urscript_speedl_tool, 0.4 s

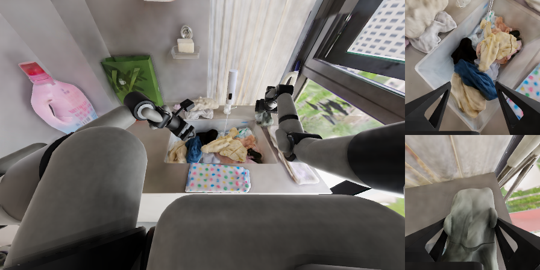R 382 428 642, 13 77 62, 98 -1 -20, 82. L -68 375 401, 46 79 41, 67 0 -75, 89. Base. Camera 471, 0 71 70, 100 0 0

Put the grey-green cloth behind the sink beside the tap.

speedl(in_tool([0.066, -0.150, -0.022, 0.06, 0.25, 0.00]), a=5) # right
rq_move(137) # right
speedl(in_tool([0.000, 0.000, 0.000, 0.00, 0.00, 0.00]), a=5) # left
rq_move(2) # left
set_base([0.000, 0.000, 0.000])
